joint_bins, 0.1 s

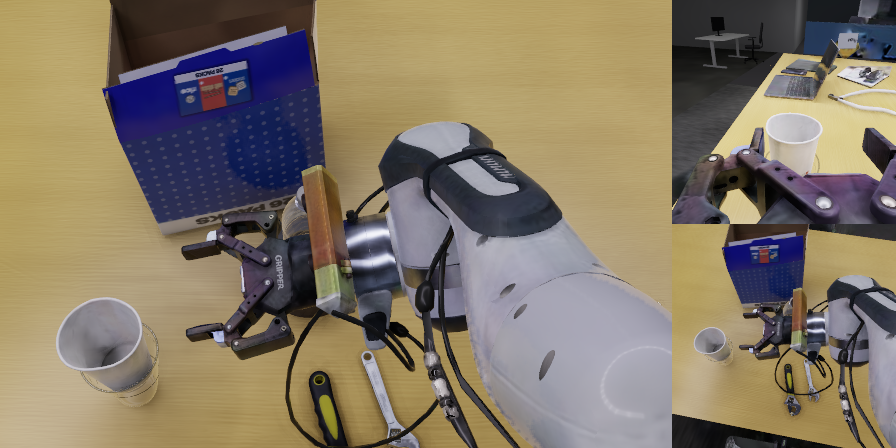R joints -26 11 34 -130 77 100 40, 452 316 224, -19 97 -14, 98 20 2, 88. Camera 90 139 1001, 50 3 -86, 6 -100 0

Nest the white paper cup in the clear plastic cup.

128 128 128 128 128 128 128 255
